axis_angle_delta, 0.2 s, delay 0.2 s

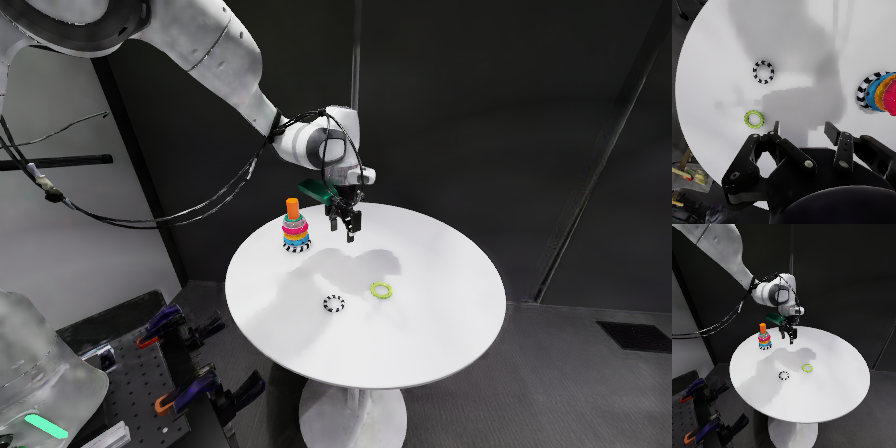R 644 -34 146, -1 -3 -100, 14 99 -3, 78. Camera 198 -488 544, 59 64 -49, 73 -68 0

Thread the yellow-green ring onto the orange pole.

position: 1.5 -4.8 -4.1; rotation: 0.74 -0.19 0.65 3.0; gripper: 7.8
